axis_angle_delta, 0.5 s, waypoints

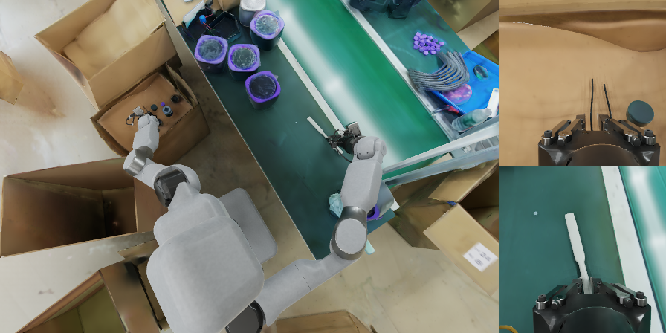R 643 157 13, 3 50 -87, 100 -6 1, 13. L -98 884 -319, -10 66 -74, 99 16 1, 17. Camera 134 -4 1133, 11 19 -97, 87 -50 0

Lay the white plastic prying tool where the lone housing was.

right position: -0.6 0.0 1.2; rotation: -0.79 0.49 0.37 0.1; gripper: 0.0
left position: 0.2 -0.5 1.2; gripper: 1.8
